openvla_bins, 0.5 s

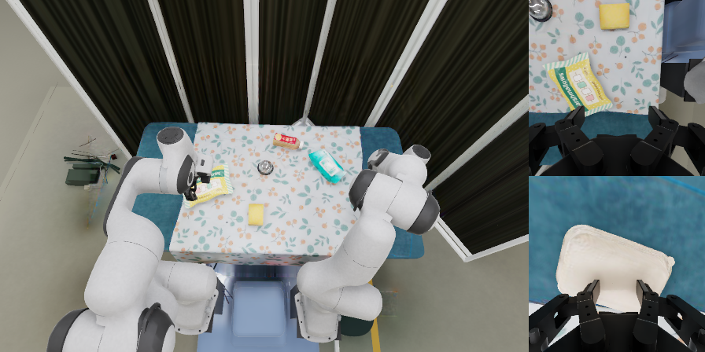R 569 65 1311, -3 47 88, 0 88 -48, 50. L -251 41 1030, -1 46 89, -6 89 -46, 85. Camera 1237, 2 -47 -88

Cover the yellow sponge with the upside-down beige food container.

107 144 114 129 128 128 149 128 128 128 128 128 128 255
